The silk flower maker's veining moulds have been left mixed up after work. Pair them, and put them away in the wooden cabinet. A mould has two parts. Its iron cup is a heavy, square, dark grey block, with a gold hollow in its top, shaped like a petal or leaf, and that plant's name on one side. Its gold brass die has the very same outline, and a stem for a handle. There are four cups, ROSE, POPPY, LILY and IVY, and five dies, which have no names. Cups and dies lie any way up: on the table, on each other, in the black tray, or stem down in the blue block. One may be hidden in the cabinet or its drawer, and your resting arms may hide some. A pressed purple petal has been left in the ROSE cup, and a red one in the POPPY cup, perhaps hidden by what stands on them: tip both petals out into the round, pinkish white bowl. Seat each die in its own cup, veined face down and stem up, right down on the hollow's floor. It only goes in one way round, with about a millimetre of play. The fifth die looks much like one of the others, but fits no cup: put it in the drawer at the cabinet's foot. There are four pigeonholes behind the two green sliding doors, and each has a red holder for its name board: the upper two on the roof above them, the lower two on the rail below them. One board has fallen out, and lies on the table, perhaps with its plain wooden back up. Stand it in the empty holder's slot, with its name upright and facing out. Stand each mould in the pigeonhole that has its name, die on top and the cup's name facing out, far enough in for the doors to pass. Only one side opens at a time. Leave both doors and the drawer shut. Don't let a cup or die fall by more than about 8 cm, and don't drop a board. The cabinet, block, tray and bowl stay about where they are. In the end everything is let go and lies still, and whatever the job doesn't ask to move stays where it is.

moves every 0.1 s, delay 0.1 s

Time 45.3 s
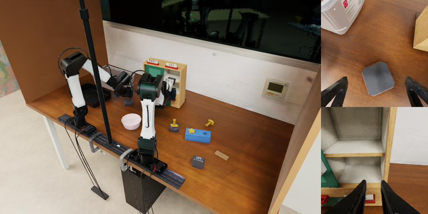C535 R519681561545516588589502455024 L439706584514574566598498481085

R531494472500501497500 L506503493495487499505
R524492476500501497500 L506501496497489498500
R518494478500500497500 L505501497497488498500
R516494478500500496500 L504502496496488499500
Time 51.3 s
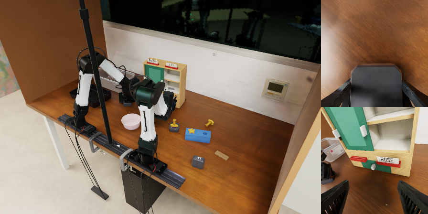C535 R504689544496524597597524498077 L438723585489588546599504516060

R445516492497473514512 L514458511501496481490
R443520492495472516507 L517455513501494474490
R444523492493471516500 L517457510500493471490
R446522492493471517500 L517462505498493470490
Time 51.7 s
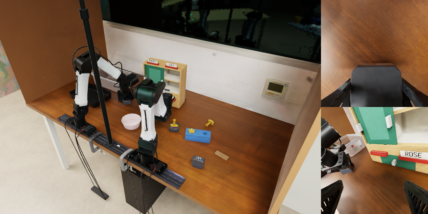C535 R491691543473522594592533519092 L438719584499592540598493520060

R450518494494472516500 L519466501497494469490
R454514496495473515500 L522466498496495468490
R461508500496475514500 L524465497495496468490
R466504503498477512500 L526464495495497467490
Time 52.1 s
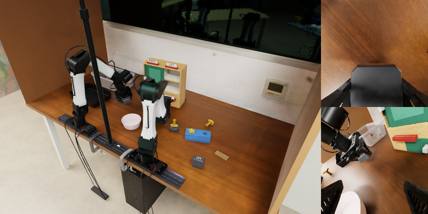C535 R478697541447521582578548539092 L440716581521593531591469529060

R470502504498479511500 L527464494494498467490
R472503504497479511500 L527465491493499467490
R477503505497482510500 L528465489493500467490
R480502504498484508500 L530465487492501466490
